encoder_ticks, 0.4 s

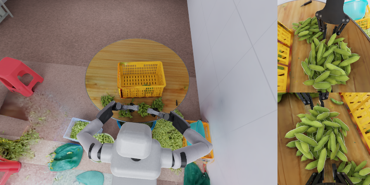R joints 35 54 -66 -99 16 20 20, 458 -105 18, 48 52 -71, 88 -27 40, 18. L joints -28 36 48 -89 9 14 -47, 473 52 22, 34 -59 -74, -91 -1 -41, 18. Camera -107 -1 1309, 51 2 -86, 9 -100 2
2447,2662,1299,923,2232,2278,2272,18,1724,2463,2593,1032,2154,2205,1515,18

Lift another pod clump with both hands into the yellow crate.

2449,2646,1298,926,2231,2279,2271,18,1724,2448,2599,1032,2158,2205,1518,18
